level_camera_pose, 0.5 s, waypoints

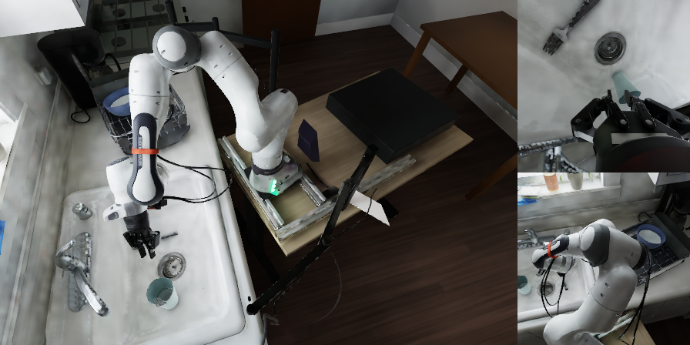R -387 950 308, 13 79 -60, 95 -28 -15, 36. Camera 922, 0 82 57, 100 0 0
R403738327513579440595472485036

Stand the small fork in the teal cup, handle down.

R393747343506597477571479433036
